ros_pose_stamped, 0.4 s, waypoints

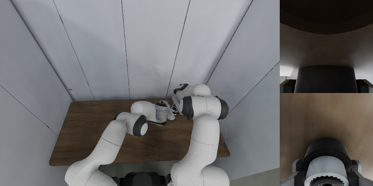R 585 -325 50, -11 49 -87, -98 -22 0, 49. L 582 -315 23, 18 -88 -44, 98 20 -1, 70. Camera -89 35 1067, 65 -3 -76, -4 -100 1
right_pose: {position: {x: 0.5851, y: -0.3251, z: 0.0499}, orientation: {x: -0.754, y: 0.604, z: 0.201, w: 0.163}}
right_gripper: {position: 0.0493}
left_pose: {position: {x: 0.5823, y: -0.3151, z: 0.0229}, orientation: {x: 0.533, y: 0.658, z: -0.337, w: 0.411}}
left_gripper: {position: 0.0697}

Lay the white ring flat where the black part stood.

right_pose: {position: {x: 0.5850, y: -0.3243, z: 0.0650}, orientation: {x: -0.752, y: 0.605, z: 0.203, w: 0.162}}
right_gripper: {position: 0.0401}
left_pose: {position: {x: 0.5808, y: -0.3146, z: 0.0199}, orientation: {x: 0.537, y: 0.657, z: -0.337, w: 0.409}}
left_gripper: {position: 0.0593}
